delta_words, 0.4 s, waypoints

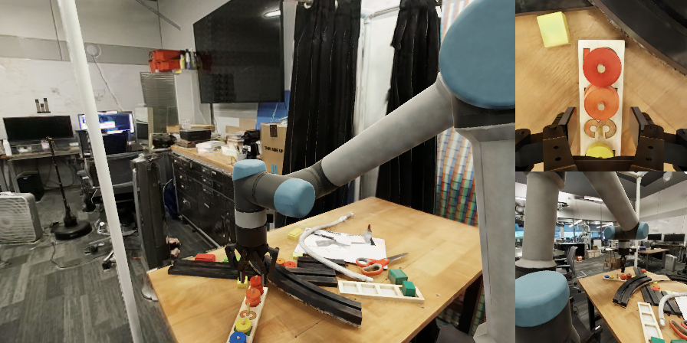R -21 434 594, 1 100 0, 97 -1 -23, 45. Camera 524, -1 25 97, 100 2 0

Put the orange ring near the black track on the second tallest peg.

R right 25 up 3 away 86 ccw 27 close 1
